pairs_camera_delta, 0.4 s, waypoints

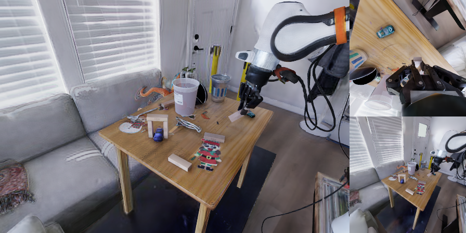R 255 -24 686, -17 83 53, 6 55 -83, 24. Camera 433, 1 -85 -53

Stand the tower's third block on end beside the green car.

position x=+56 y=-53 z=+58 rotation rx=+3.5 ry=+5.6 rz=-29.6 grip=-24
